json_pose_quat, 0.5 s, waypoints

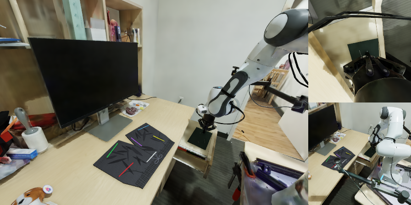R 350 -409 -45, 1 -1 -100, -98 20 -1, 1. Camera 277 390 526, 49 -75 -45, -82 -57 6
{"arm": {"position": [0.350, -0.409, -0.045], "rotation": [0.002, -0.633, 0.774, -0.006], "gripper": 0.001}}

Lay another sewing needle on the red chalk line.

{"arm": {"position": [0.403, -0.201, 0.051], "rotation": [-0.005, -0.647, 0.763, -0.003], "gripper": 0.000}}
